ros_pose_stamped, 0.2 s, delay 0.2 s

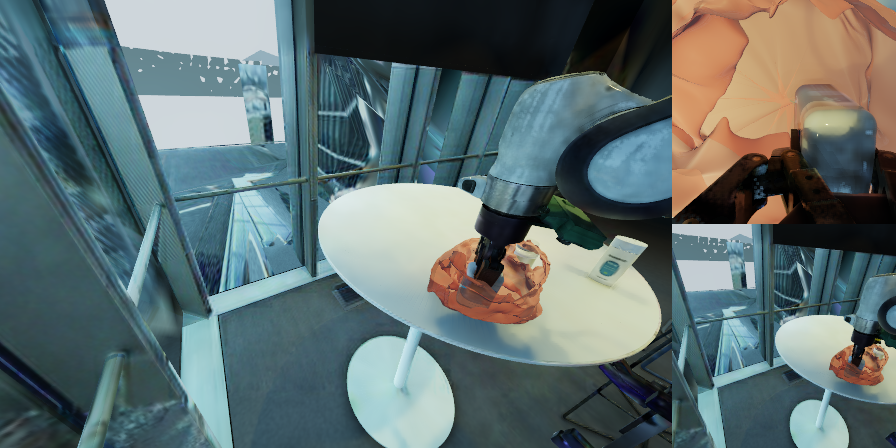R 514 74 65, 0 -1 -100, -48 88 0, 41. Camera 381 499 383, 73 -47 -49, -53 -85 2
pose: {position: {x: 0.5137, y: 0.0738, z: 0.0650}, orientation: {x: 0.250, y: -0.968, z: 0.003, w: 0.002}}
gripper: {position: 0.0413}

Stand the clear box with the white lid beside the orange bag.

pose: {position: {x: 0.5094, y: 0.0725, z: 0.1120}, orientation: {x: 0.249, y: -0.968, z: 0.000, w: 0.004}}
gripper: {position: 0.0017}
